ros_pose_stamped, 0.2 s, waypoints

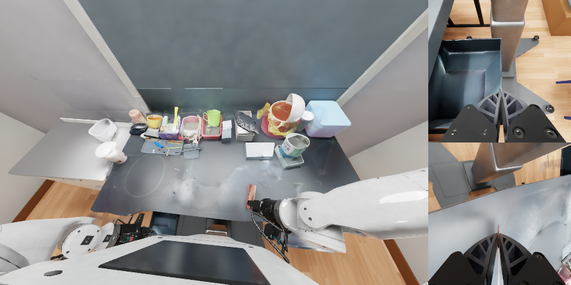R 146 -146 63, 14 38 -91, 19 89 40, 1. L 5 283 -38, -1 -50 -87, -100 0 0, 2. Camera 91 -18 630, 53 8 -84, 7 -100 -5
right_pose: {position: {x: 0.1457, y: -0.1455, z: 0.0627}, orientation: {x: 0.110, y: 0.972, z: 0.201, w: 0.048}}
right_gripper: {position: 0.0011}
left_pose: {position: {x: 0.0054, y: 0.2828, z: -0.0377}, orientation: {x: 0.682, y: -0.684, z: 0.181, w: 0.185}}
left_gripper: {position: 0.0023}

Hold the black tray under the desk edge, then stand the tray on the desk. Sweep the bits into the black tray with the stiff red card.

right_pose: {position: {x: 0.2020, y: -0.1070, z: 0.0794}, orientation: {x: -0.025, y: 0.999, z: 0.019, w: 0.003}}
right_gripper: {position: 0.0000}
left_pose: {position: {x: 0.0050, y: 0.2827, z: -0.0377}, orientation: {x: 0.678, y: -0.689, z: 0.179, w: 0.184}}
left_gripper: {position: 0.0000}
